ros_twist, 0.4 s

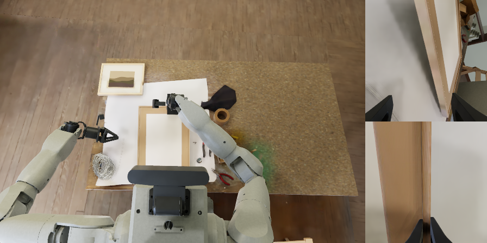R 596 43 126, 29 17 -94, 95 2 30, 7. L 427 324 98, -1 -91 -43, -44 -38 81, 57. Camera 75 -28 1284, 35 1 -94, 4 -100 0

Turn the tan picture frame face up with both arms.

right_twist: {linear: {x: -0.018, y: -0.002, z: 0.045}, angular: {x: 0.00, y: -0.14, z: -0.01}}
right_gripper: {position: 0.000}
left_twist: {linear: {x: 0.053, y: -0.043, z: 0.012}, angular: {x: -0.31, y: 0.08, z: -0.11}}
left_gripper: {position: 0.058}
